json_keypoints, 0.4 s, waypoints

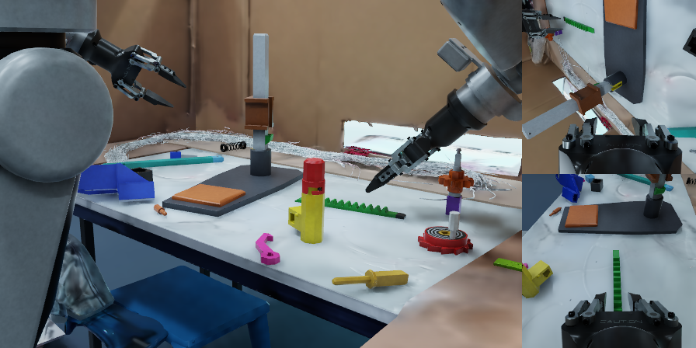R 469 -237 49, -15 69 -71, 98 22 0, 34. L 394 173 170, 71 -48 -51, -11 65 -75, 53. Camera -270 -672 272, 71 66 -24, 68 -73 1
{"right": {"points": [487.2, -319.5, 133.7, 442.4, -242.8, 48.6, 494.9, -230.9, 48.7]}, "left": {"points": [308.5, 230.5, 231.7, 389.8, 196.6, 142.5, 397.7, 149.2, 197.5]}}

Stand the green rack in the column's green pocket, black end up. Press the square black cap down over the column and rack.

{"right": {"points": [487.4, -319.1, 134.0, 442.5, -242.5, 48.9, 495.1, -230.5, 49.1]}, "left": {"points": [310.5, 241.5, 225.3, 337.7, 200.8, 109.7, 390.2, 174.8, 154.9]}}
